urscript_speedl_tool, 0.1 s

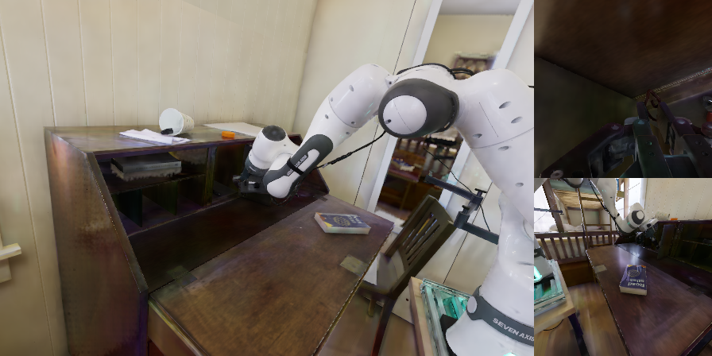R -25 393 951, -19 80 57, -95 -2 -30, 16. Camera 448, 5 33 94, 99 -16 0

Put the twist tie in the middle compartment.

speedl(in_tool([-0.047, 0.066, 0.079, 0.00, 0.00, 0.00]), a=5)
rq_move(254)
